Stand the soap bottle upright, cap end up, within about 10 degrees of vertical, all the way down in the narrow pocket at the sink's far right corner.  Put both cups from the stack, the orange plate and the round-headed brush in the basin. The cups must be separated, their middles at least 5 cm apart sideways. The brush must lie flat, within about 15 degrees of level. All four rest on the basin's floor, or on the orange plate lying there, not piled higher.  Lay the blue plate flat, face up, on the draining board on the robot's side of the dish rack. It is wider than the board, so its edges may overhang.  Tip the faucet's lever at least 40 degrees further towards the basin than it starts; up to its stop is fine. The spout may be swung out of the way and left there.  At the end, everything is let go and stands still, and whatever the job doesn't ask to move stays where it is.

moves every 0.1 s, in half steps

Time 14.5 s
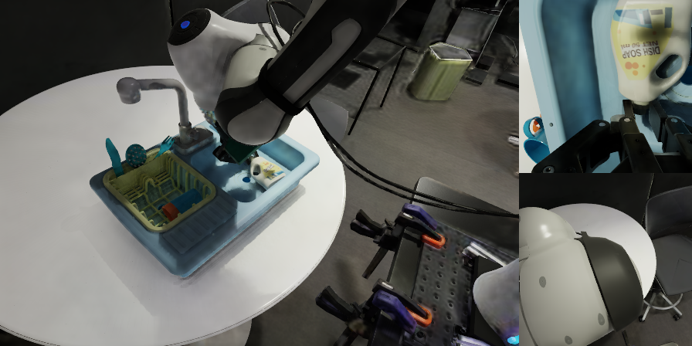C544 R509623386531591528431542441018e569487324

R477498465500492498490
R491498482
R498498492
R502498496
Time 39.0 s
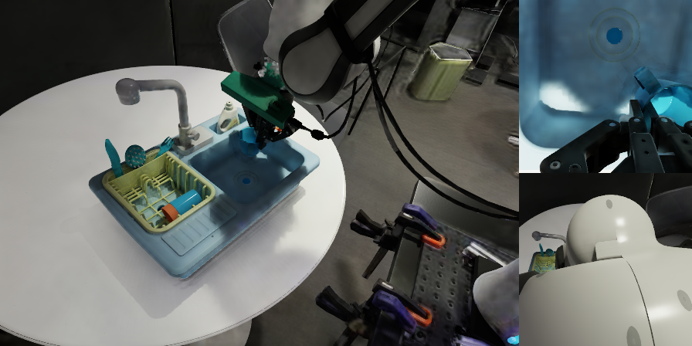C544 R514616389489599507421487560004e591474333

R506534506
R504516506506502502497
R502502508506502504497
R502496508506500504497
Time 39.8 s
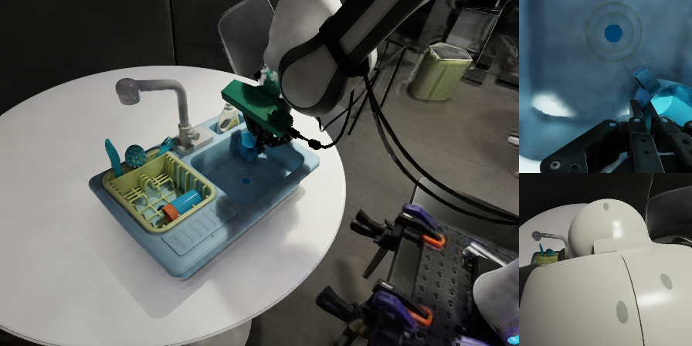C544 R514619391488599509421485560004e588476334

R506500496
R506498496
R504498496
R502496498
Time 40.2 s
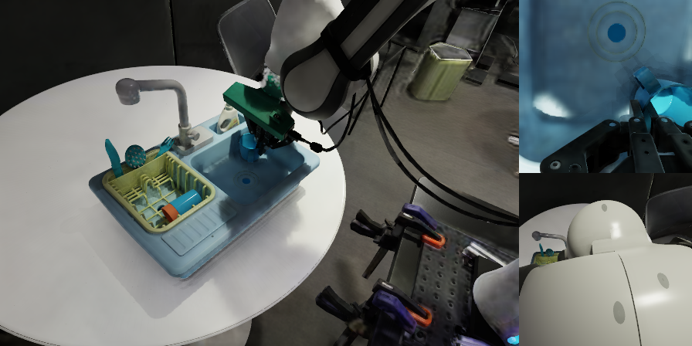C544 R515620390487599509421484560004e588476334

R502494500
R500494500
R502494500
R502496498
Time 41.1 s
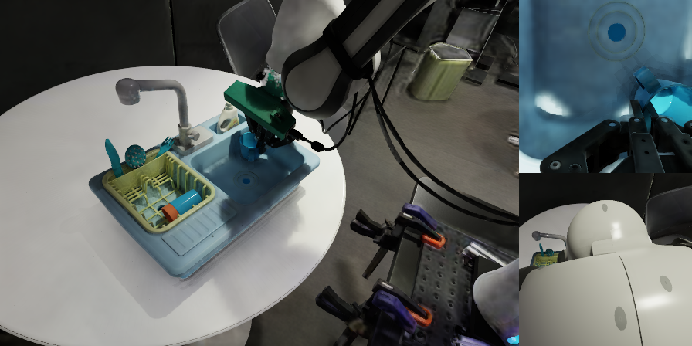C544 R515619390487599509421484560004e589475333

R500500500498500498529
R500500500498500498529
R500500500498500498527
R500500500498500498517
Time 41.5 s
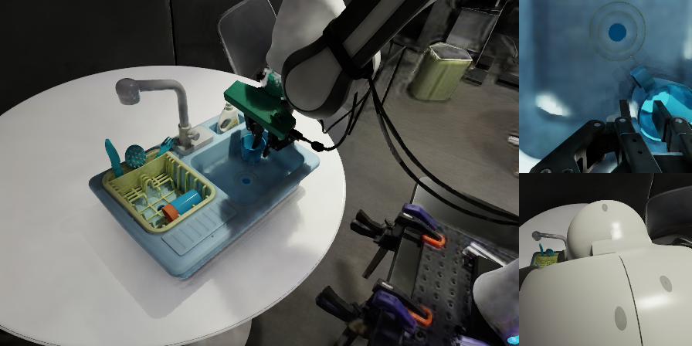C544 R515619390487599509421484560028e589475333

R502476498498500500508
R502454498
R502422500500498500500
R504398500500496500500
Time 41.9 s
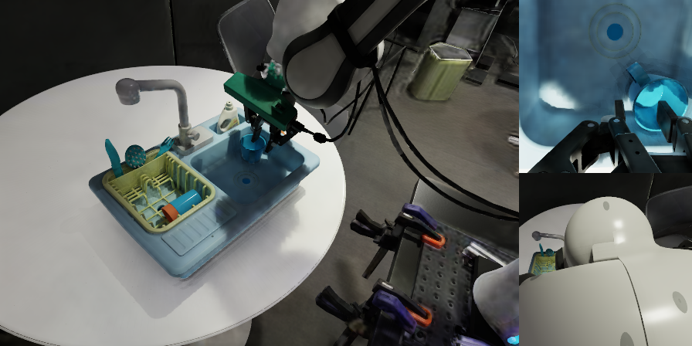C544 R515613390488599509421485559033e592473331

R506408506504474498500
R510430512506452496500
R515468527510414490500
R519498539512386486500
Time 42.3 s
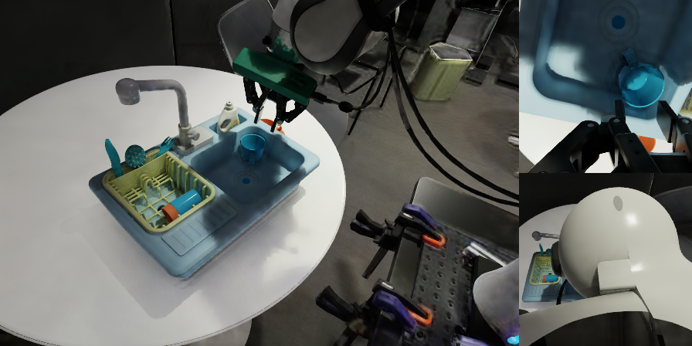C544 R516602392488599509407485535033e598469327

R517516547514370486500
R509518540512398488500
R505522544514388488500
R499524546516380487500
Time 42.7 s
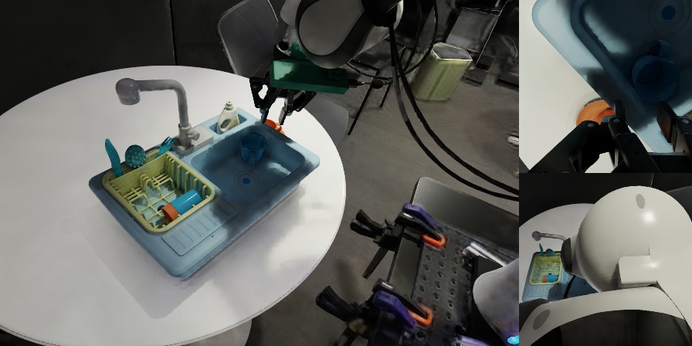C544 R520603396488599509403491478033e599469329

R497522542512398488500
R498524550514388488500
R498524554516378489500
R497522546514400490500
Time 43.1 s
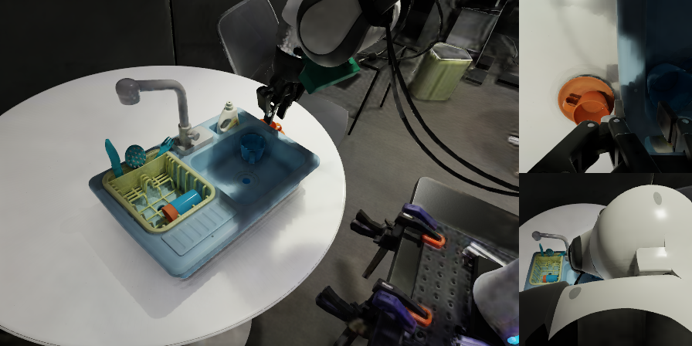C544 R521605401489599509430499428033e599471333

R496524552514388490500
R496524552516378489500
R493522546514398492500
R494522552514388490500
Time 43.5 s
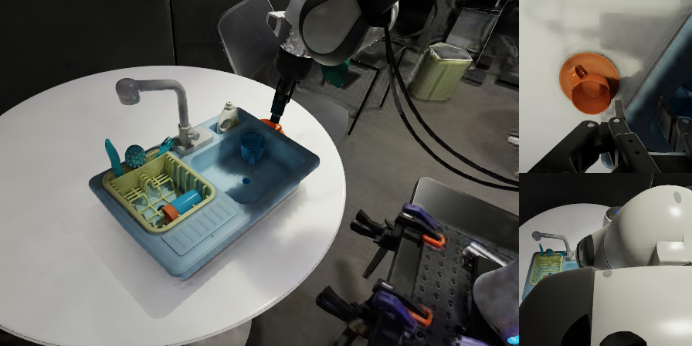C544 R523606406490599509478507403033e600472337

R494524554516378491500
R494524558518364489500
R494524556516376491500
R490522552514390492500
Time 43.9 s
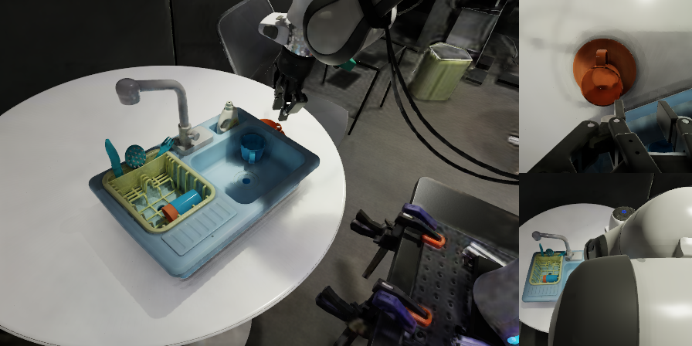C544 R526608412491599510540513409033e601474342

R487520544510410494500
R485518538508424496500
R483514527506450500500
R483510521504472500500
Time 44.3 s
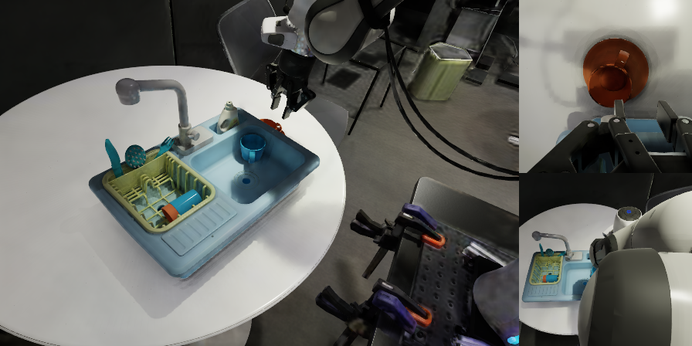C544 R526610416490599510569514429033e602476346

R483508515502486502500
R484506513502492502500
R486506512502494502500
R486508512
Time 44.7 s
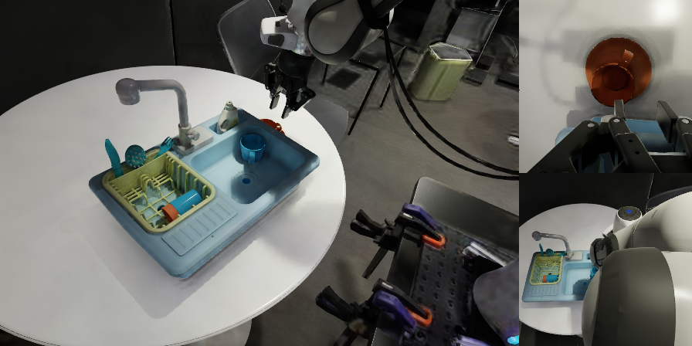C544 R525610416490599511572515432033e602476347

R488508512
R492508510
R494504506
R496502502
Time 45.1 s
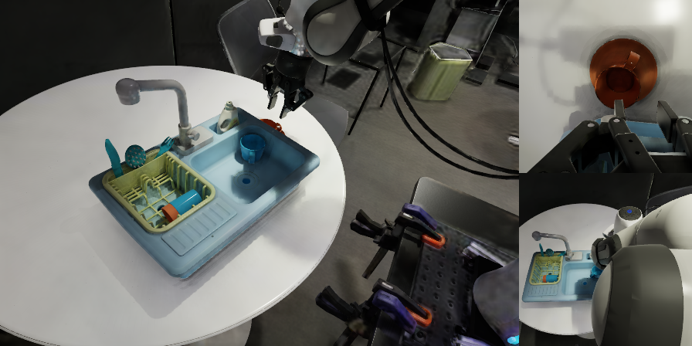C544 R524611418489599511573515433033e602478349

hold
hold
hold
hold
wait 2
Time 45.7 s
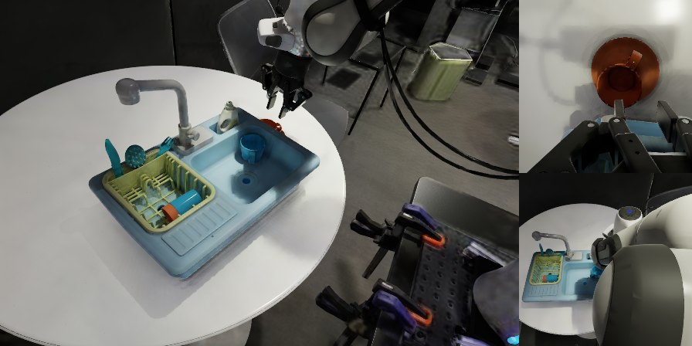C544 R524611418489599511573515433033e602478349

hold
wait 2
R504524494500508500500
R504548492500516500500
R504576494500518500500
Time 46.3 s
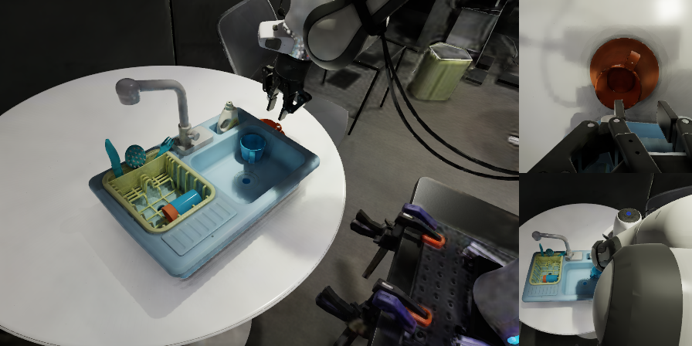C544 R524613417489599512570516430033e602479350

R500596496500518500500
R496592500500512500500
R492580506500506500500
R492550510
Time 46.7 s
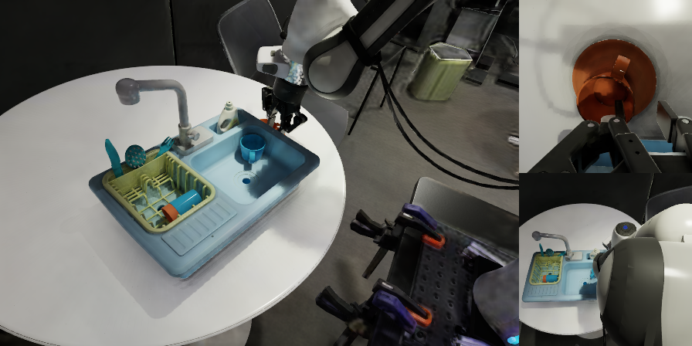C544 R525626416489599511566516426033e598483355

R492526514
R491510516
R494504514
R494504512
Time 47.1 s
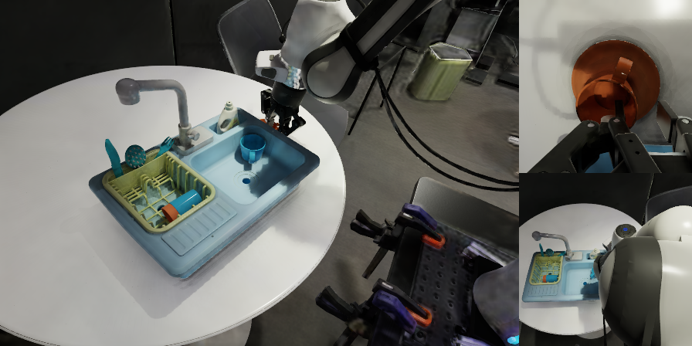C544 R524627416489599512565516426033e597485356

R496506510
R496506508
R498506506
R500504504
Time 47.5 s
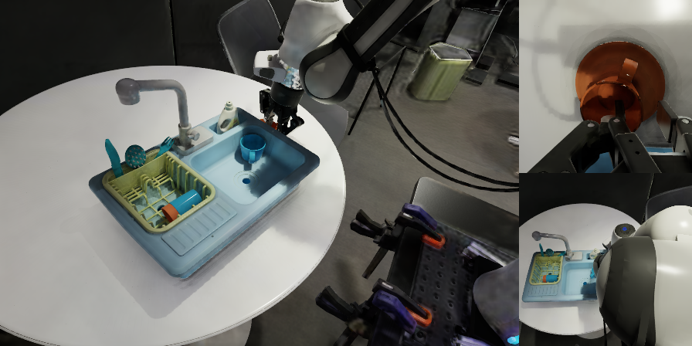C544 R524628417489599512565516426033e596486356

hold
hold
hold
hold
hold
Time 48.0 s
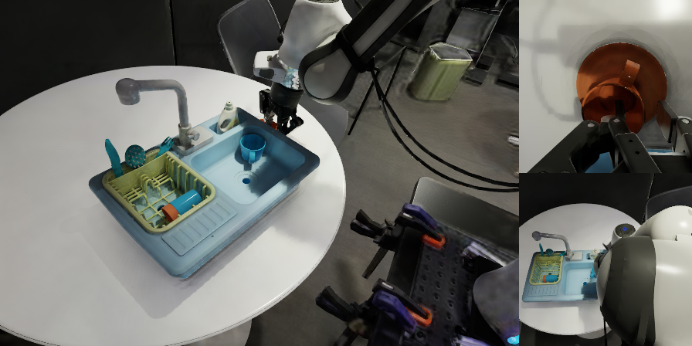C544 R524628418489599512565516426033e596486356

R502498498498500498468
R502498498498500498468
R502498498498500498471
R500498498500500500481
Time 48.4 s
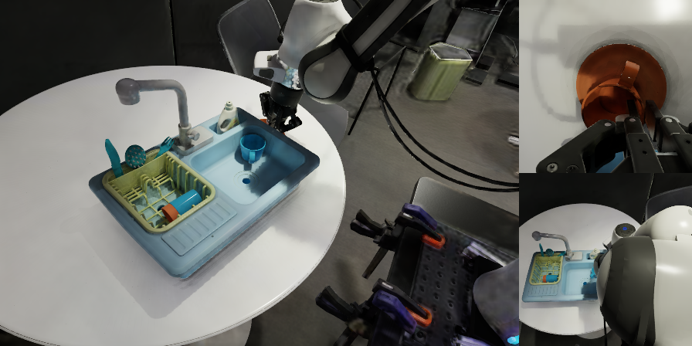C544 R524628418490599512565516426007e596486356

R500498498500500500490
hold
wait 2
R500478496
R500458498
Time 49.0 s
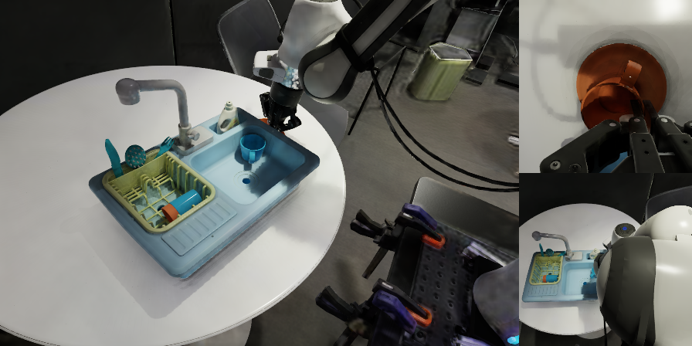C544 R524628418490599512565516426004e596485356

R500422498
R504392498
R506368496
R510354492
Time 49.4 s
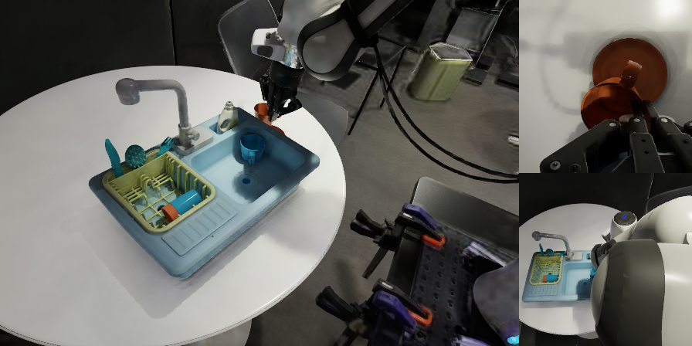C544 R522614419490599513564516425004e599480351

R507370476498504500497
R501392460498508500497
R486432430496518500497
R473462405496528502497
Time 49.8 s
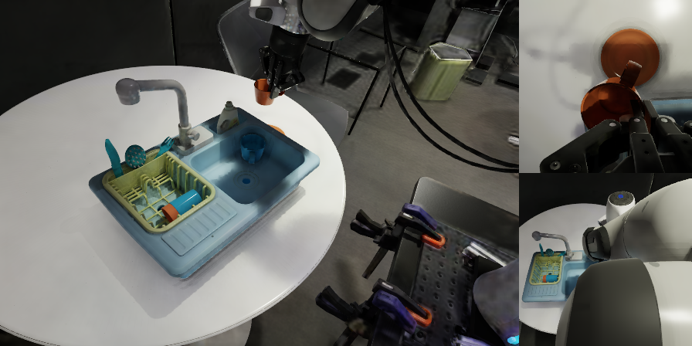C544 R519598415491599514560516422004e602473341

R454486376496542502497
R441496356498552502497
R435498348498556502497
R437498352502556500497
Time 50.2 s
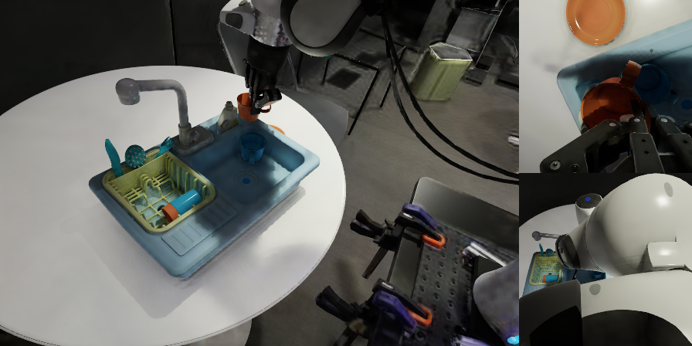C544 R508598394494599513539515409004e599471334

R450500374502552500497
R459502393502546498497
R472522425502536500497
R482540447502528500497
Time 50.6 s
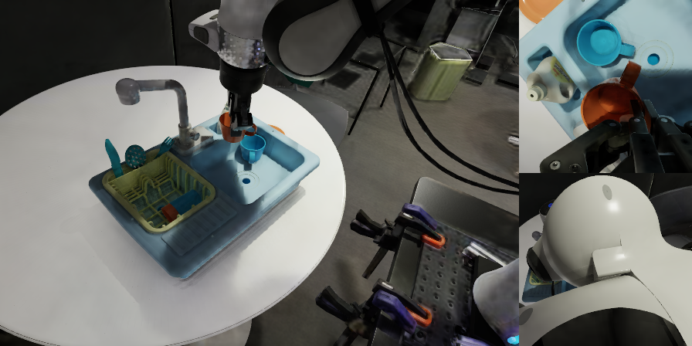C544 R500598376497599515519515403004e595471330

R491564474502518500497
R498586490500512500497
R498596500500506500497
R494600504
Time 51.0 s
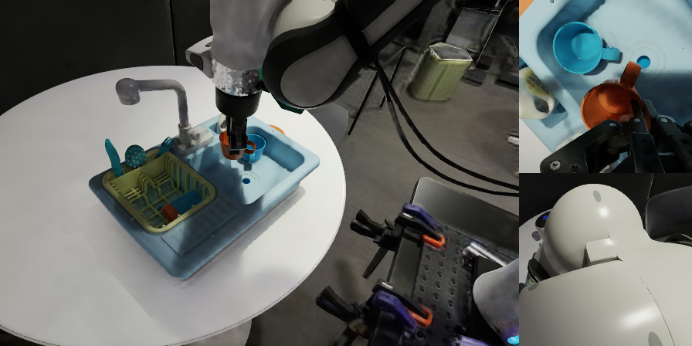C544 R501608373500599516513516402004e591474333

R492586504
R488570504
R484544503
R484524503500500506497
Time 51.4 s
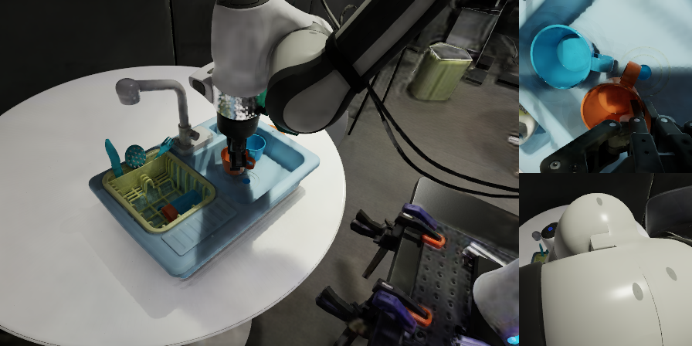C544 R501618373501599515513515402004e587478337

R484510503500500506497
R486504506500500506497
R488504504
R490506504
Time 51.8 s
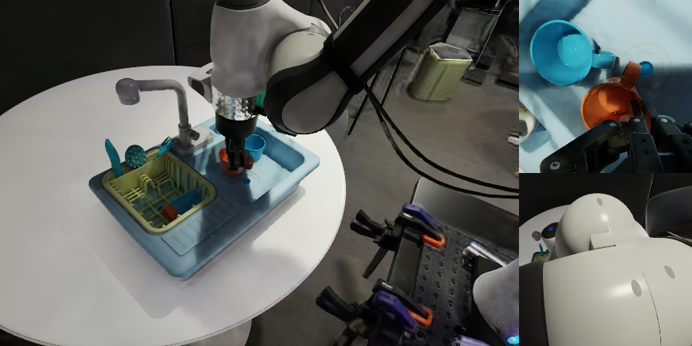C544 R500618374500599516512515402004e586478337

R492506502
R494506500
R496504500
hold
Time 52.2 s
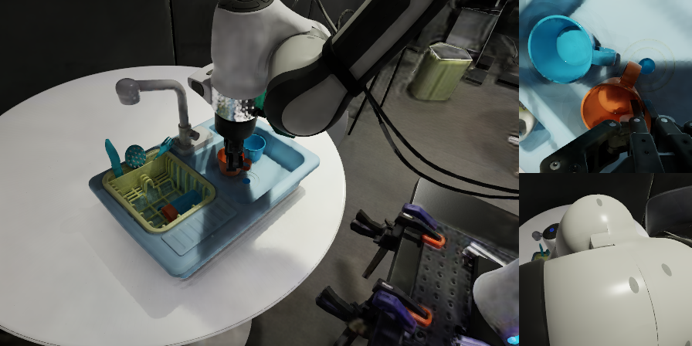C544 R499619374498599515512515402004e586479337

hold
hold
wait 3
R502500500500500500529
R502500500500500500529
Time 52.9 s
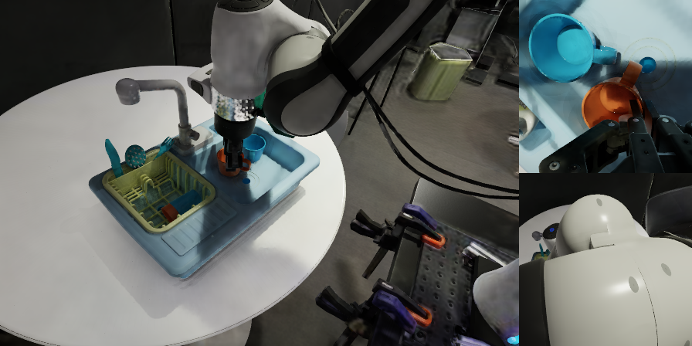C544 R499619374498599515512515402010e586479337

R502500500500500500527
R502500500500500500517
R502478496500500500508
R502456492
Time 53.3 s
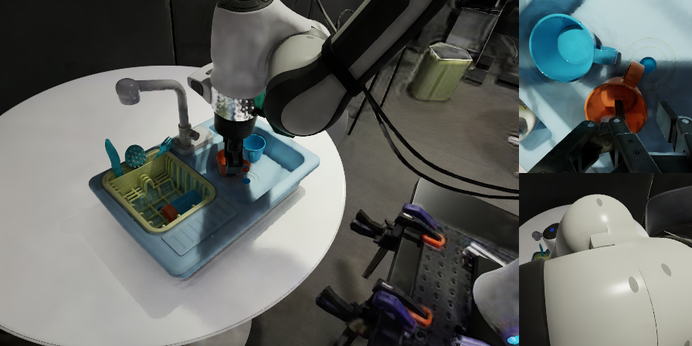C544 R499619374498599516512516402033e586479337

R504424494
R508396492
R524396503496514498500
R540408513494526500500
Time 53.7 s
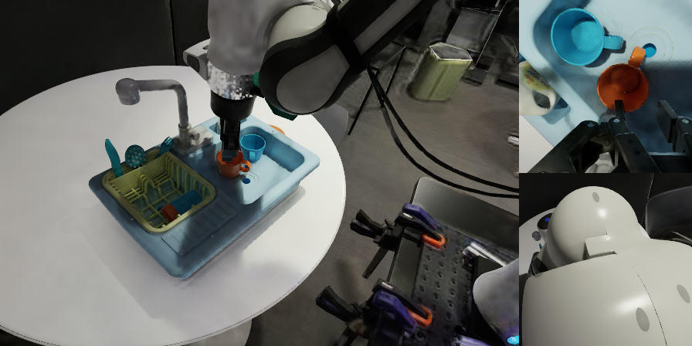C544 R497607375496599516507517402033e590475333

R565438538490554504500
R584464555488576506500
R600482567486598508500
R606488573484608509500
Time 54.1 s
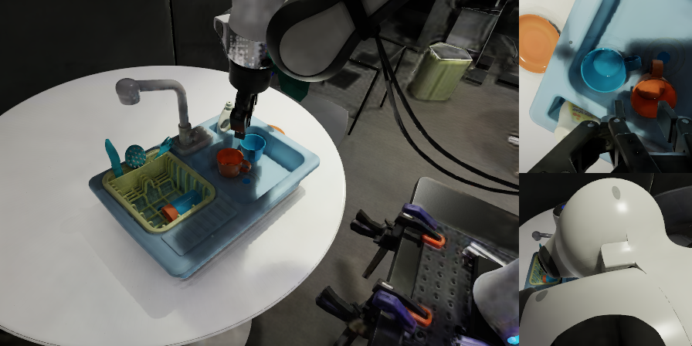C544 R506602386497599513469511405033e595472332

R604488575482614511500
R600486573482616513500
R578490577484614513500
R558496578484610513500
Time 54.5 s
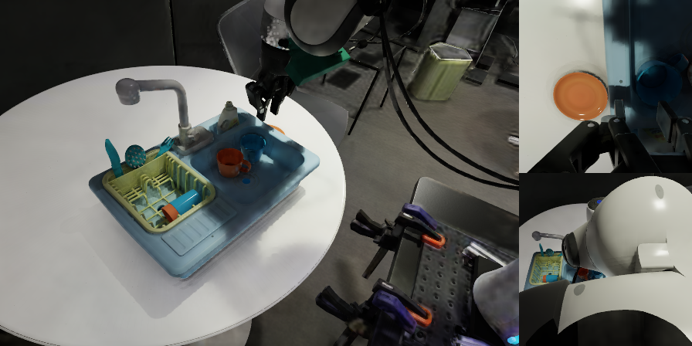C544 R518601400496600508422501438033e598471334

R517508587484606513500
R481520599483602515500
R455534607483598515500
R442544610484592513500
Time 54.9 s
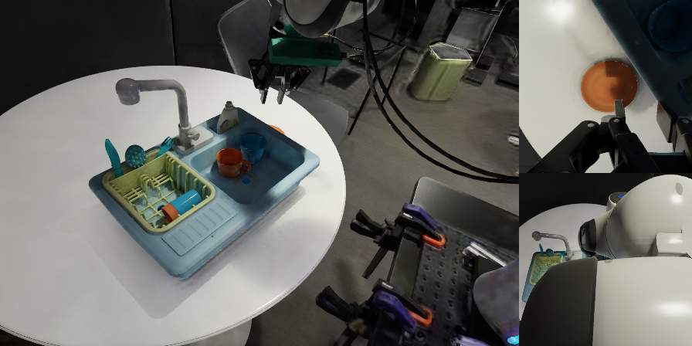C544 R518602416491599507401492485033e596475340

R441546600484580511500
R443542586484570509500
R452532562486554508500
R461522545486542506500
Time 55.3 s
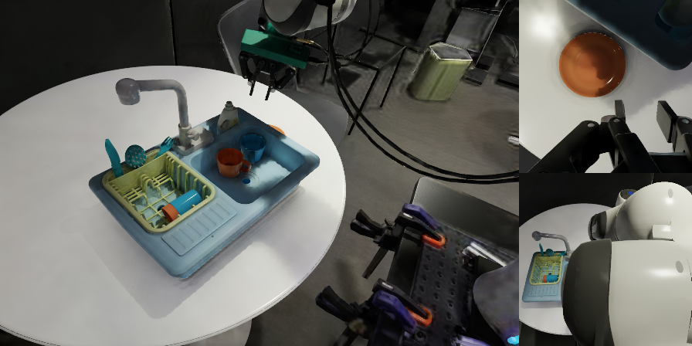C544 R512607429487599507403486519033e590483349

R473512523488526504500
R484504507490516502500
R490502498492508500500
R494500490492506500500
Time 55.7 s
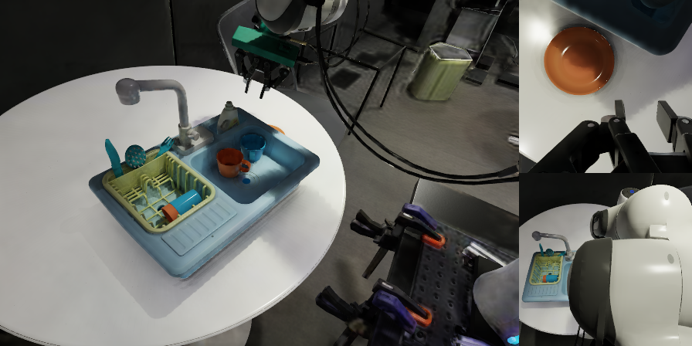C544 R510608433487599507405485527033e588486352

R496500488492504500500
R498500488492502500500
R500500492494502500500
R500500496
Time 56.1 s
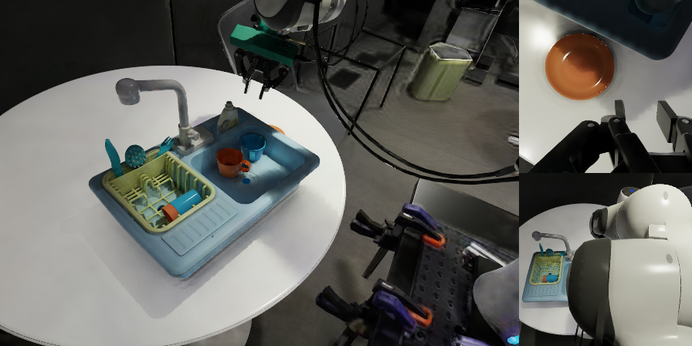C544 R509608432487599504405486529033e588486352

hold
hold
hold
hold
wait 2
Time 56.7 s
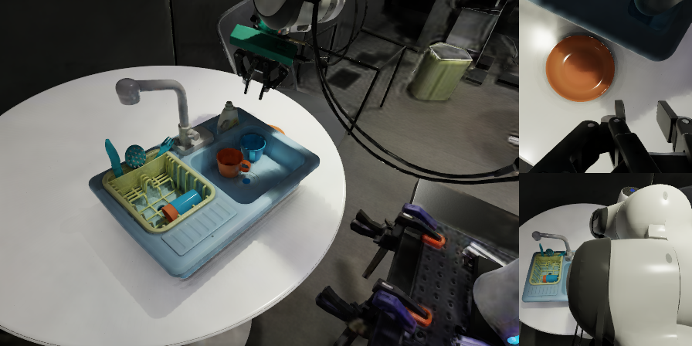C544 R509608431487599504405486529033e588487352

R496524496496498500468
R492550492494500502468
R486586486490500504471
R481612483486502506481
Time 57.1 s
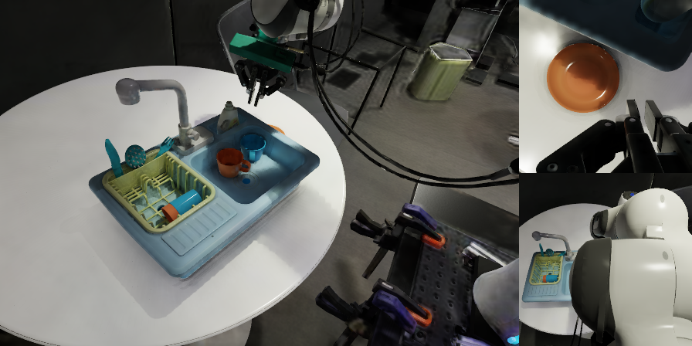C544 R510615429487599499405488530005e586490354

R480610489490500506490
R478600497494500508500
R482574503498500508500
R486554506500500508500
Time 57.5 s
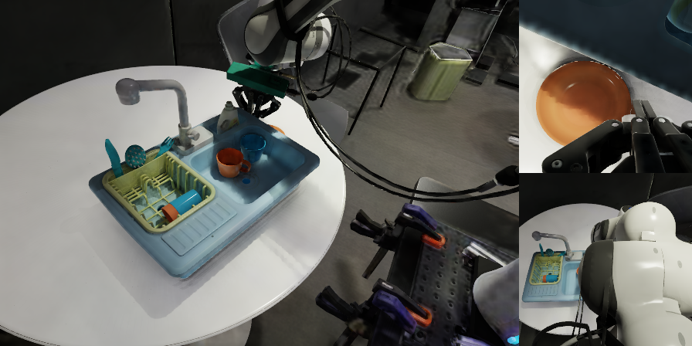C544 R509630427488599495406490531000e583498359

R488528508502500508500
R490510508502500508500
R490500508502500506500
R490496506502500506500
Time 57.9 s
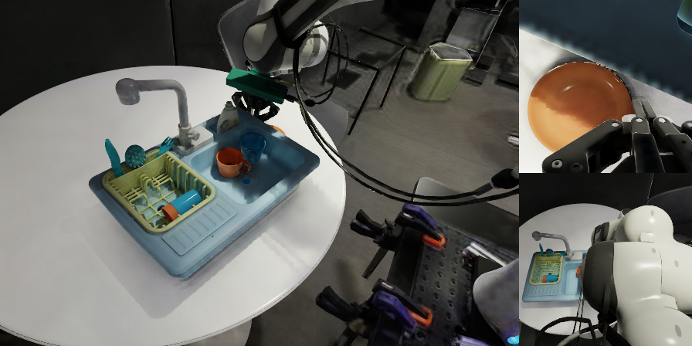C544 R508633427487599495406489531000e582500360

R492496506502500506500
R492498504502500506500
R494498504
hold
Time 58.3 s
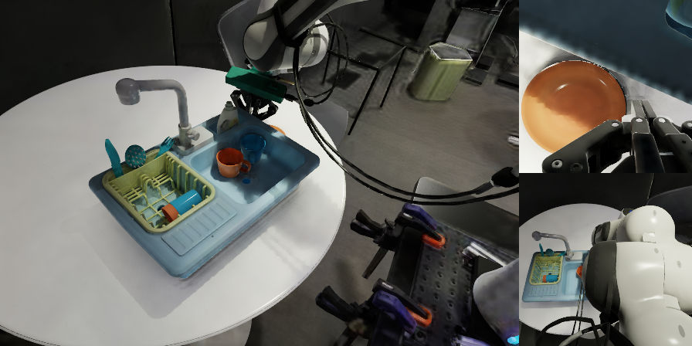C544 R507633428485599495406487532000e583500360

hold
R502502498
R502502496
R504500496
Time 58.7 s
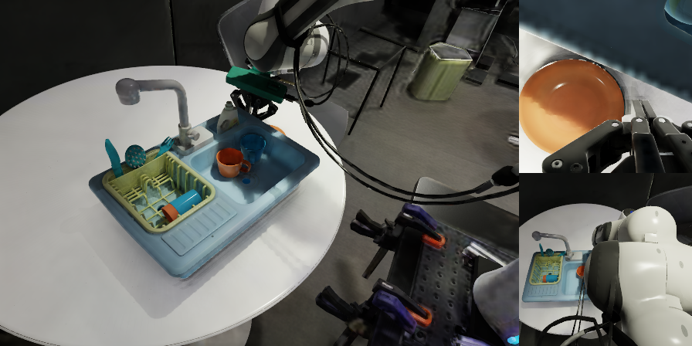C544 R507633428484599495406486532000e583500361

R504500496
R504500496
R504498498
R504498498
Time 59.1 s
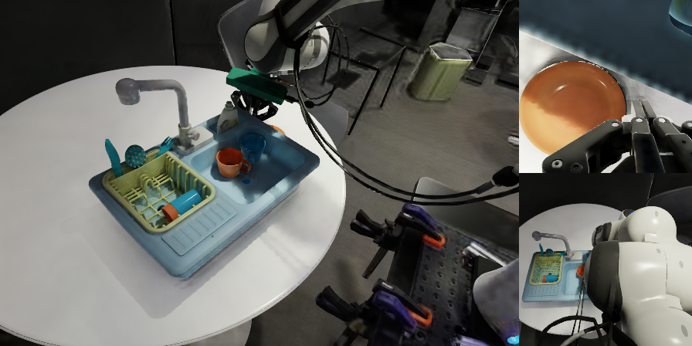C544 R507633428484599495406486532000e583500361

R502496498
R502496500
R502496500
R502496500
R502496500
R502496500
R502496498
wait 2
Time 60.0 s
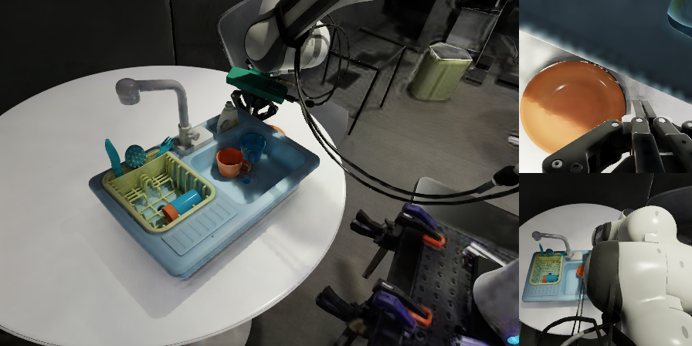C544 R507633428484599496406486531000e583500361

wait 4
R502502500
R504504500
R504504500
hold
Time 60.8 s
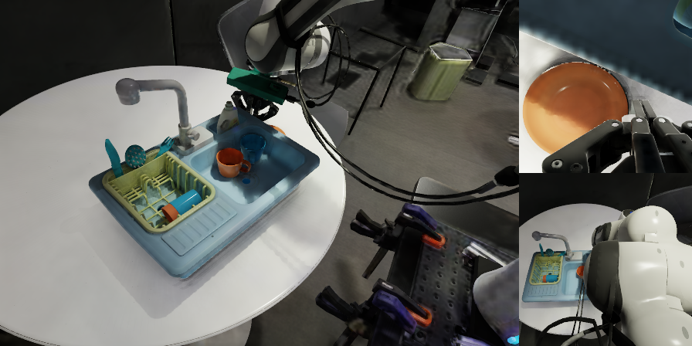C544 R508633427484599495406487531000e583500361

hold
hold
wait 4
R500500502500500500540
R498500502500500500540
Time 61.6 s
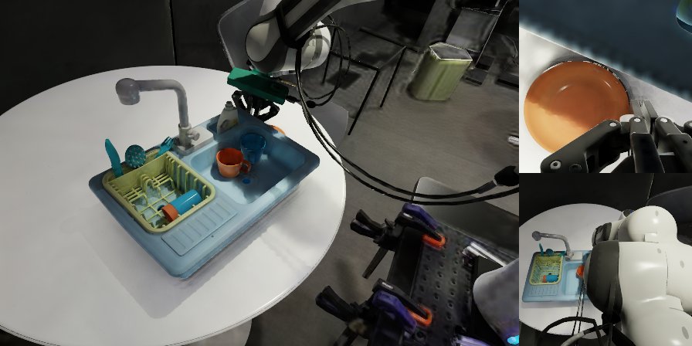C544 R508633428484599495406487531008e583500361

R498500500500500500540
R498500500500500500540
R498500500500500500540
R498500500500500500537
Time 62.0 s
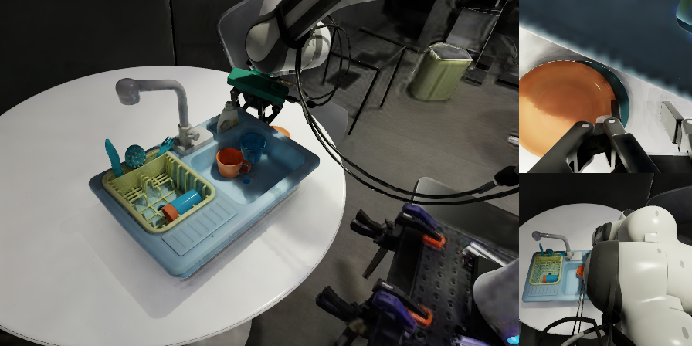C544 R508633428484599496406487531044e583500361

R498500500500500500528
R498500500500500500519
R498500500500500500510
hold
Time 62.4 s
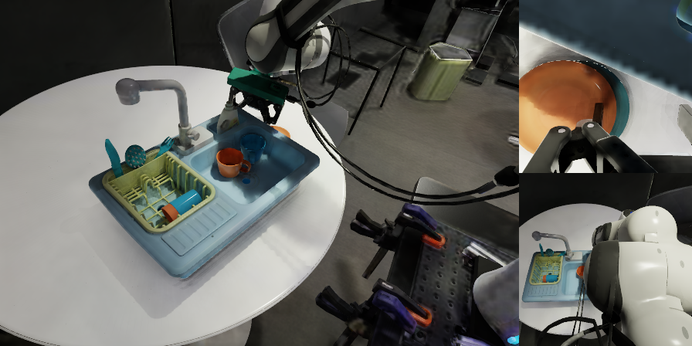C544 R508633428484599496406487531068e583499361

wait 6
R504476498
R510454496
R514438494
R522432491
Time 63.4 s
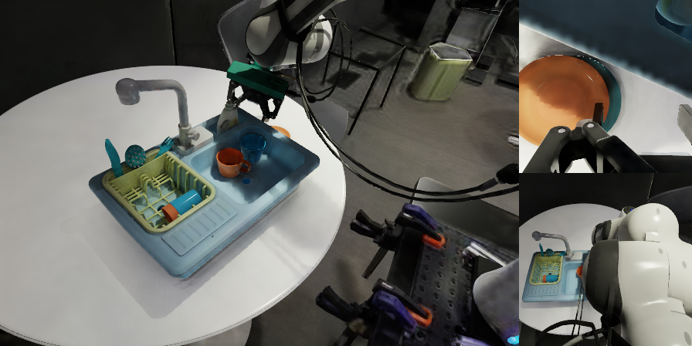C544 R507628429483599497406485531068e584497359

R525450485
R527470485494500498500
R525488485494502498500
R520498487494502498500
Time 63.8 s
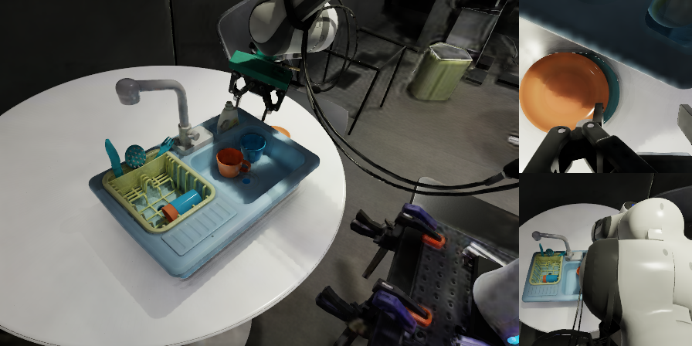C544 R508623429483599498406485531068e586494357

R516500487494500498500
R514498488
R512496490
R508494494
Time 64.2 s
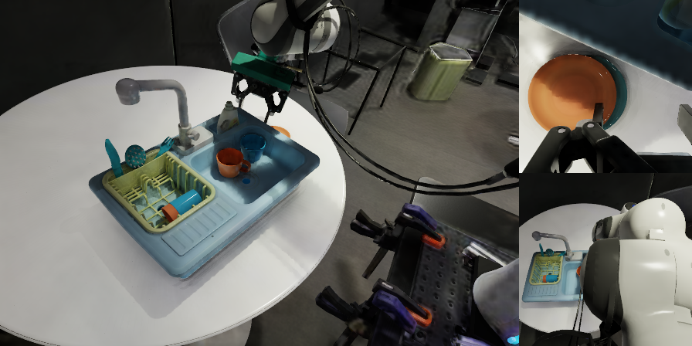C544 R510624428485599496406487531068e586493357

R502494494
R498496496
R496500496
R496502496
